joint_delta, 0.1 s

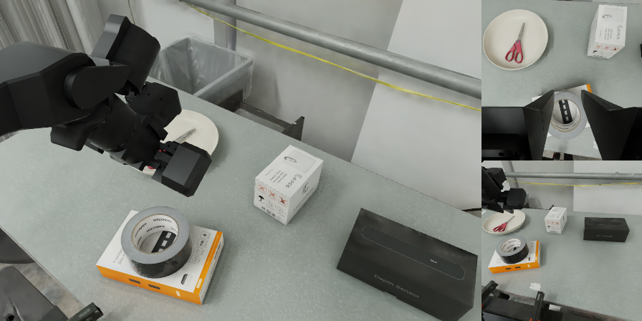R joints 12 82 71 -50 1 8, 345 69 217, 47 8 -88, 8 -100 -5, 35. Camera 110 -232 581, 60 40 -70, 56 -83 0

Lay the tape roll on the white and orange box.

R408385532559506422500
